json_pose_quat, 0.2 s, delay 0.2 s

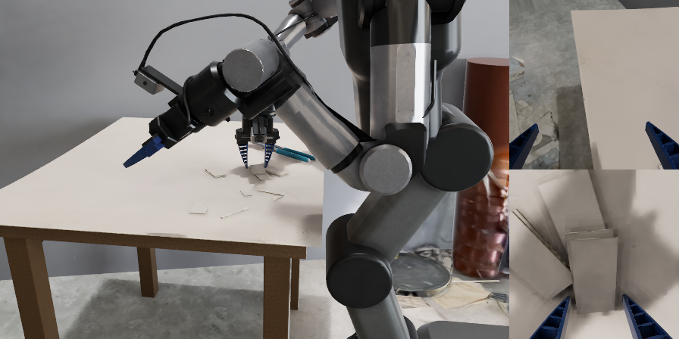R 286 -265 8, 1 0 -100, 98 21 1, 49. L 430 214 196, 78 -13 -61, -15 -99 2, 101. Camera 113 1011 483, 13 -92 -36, -99 -14 0
{"right": {"position": [0.286, -0.265, 0.008], "rotation": [0.004, 0.627, 0.779, 0.001], "gripper": 0.049}, "left": {"position": [0.430, 0.214, 0.196], "rotation": [0.041, 0.894, -0.065, 0.442], "gripper": 0.101}}

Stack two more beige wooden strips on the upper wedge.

{"right": {"position": [0.285, -0.264, 0.007], "rotation": [0.004, 0.624, 0.782, 0.001], "gripper": 0.029}}
